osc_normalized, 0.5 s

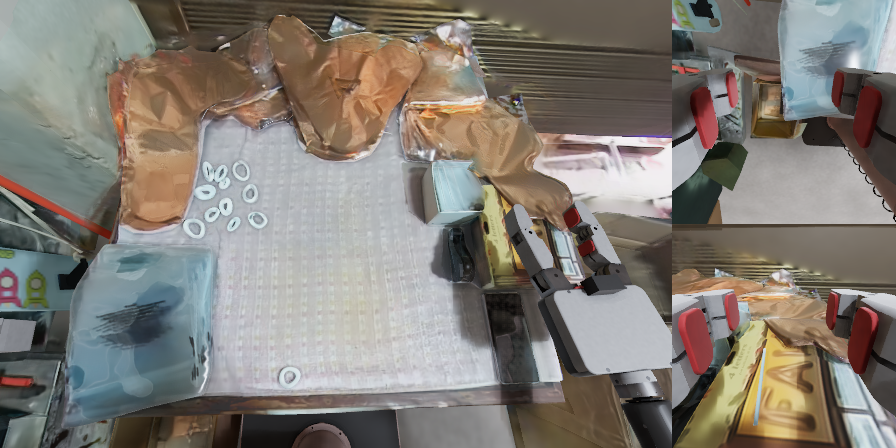R 533 -407 131, 98 4 -19, 3 -100 -2, 96. L 344 425 203, 1 0 -100, 4 -100 0, 105. Camera 329 0 623, 36 -6 -93, -4 -100 5

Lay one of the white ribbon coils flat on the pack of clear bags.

[0.064, -0.301, 0.096, 0.035, 0.005, 0.109, -1.00, 0.000, 0.000, 0.000, 0.000, 0.000, 0.000, -1.00]
